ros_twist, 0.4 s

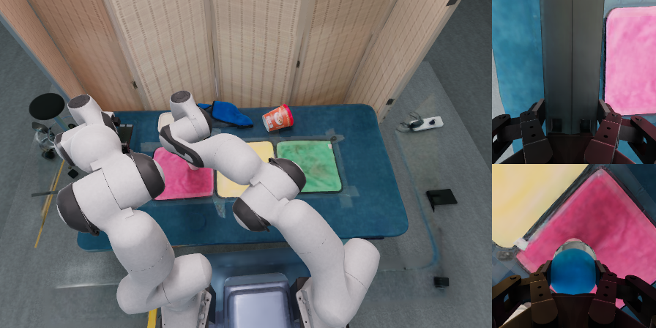R 569 250 142, 0 2 -100, -74 67 2, 48. L 509 544 191, 0 0 -100, 0 -100 0, 58. Camera -138 36 1228, 50 -1 -86, -1 -100 0

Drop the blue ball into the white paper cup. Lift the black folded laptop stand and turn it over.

right_twist: {linear: {x: 0.008, y: 0.013, z: -0.023}, angular: {x: 0.00, y: 0.01, z: -0.06}}
right_gripper: {position: 0.008}
left_twist: {linear: {x: 0.001, y: 0.001, z: 0.000}, angular: {x: 0.00, y: 0.00, z: 0.00}}
left_gripper: {position: 0.018}
